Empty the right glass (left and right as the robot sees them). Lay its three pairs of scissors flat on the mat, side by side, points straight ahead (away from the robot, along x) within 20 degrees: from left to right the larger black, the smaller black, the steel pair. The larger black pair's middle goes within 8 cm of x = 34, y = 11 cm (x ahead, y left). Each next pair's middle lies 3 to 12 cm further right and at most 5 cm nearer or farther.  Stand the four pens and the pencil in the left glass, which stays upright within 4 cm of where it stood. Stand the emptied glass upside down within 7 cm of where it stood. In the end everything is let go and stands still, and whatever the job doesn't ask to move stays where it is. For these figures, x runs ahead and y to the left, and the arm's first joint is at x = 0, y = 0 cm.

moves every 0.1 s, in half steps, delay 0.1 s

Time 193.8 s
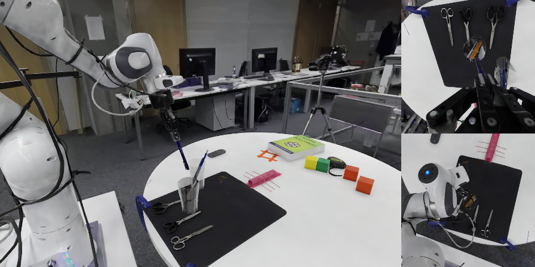C521 R475576429526596491457520588008e380473353

R505500503
R505498503
hold
hold
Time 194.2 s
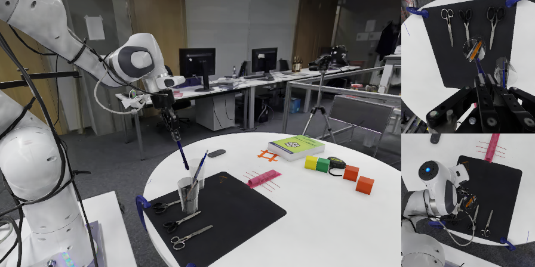C521 R476576430525596490457520588008e382473354

hold
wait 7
R511500525501490507492
R526498552500478516492
R528500557500478518492
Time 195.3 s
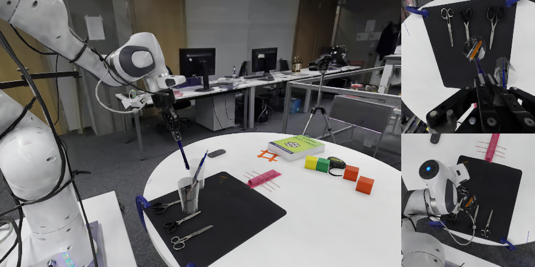C521 R477575431524597492454519587008e384472356

R539504572500474524492
R543508584498470528492
R537510576497472524492
R541510584497470527492
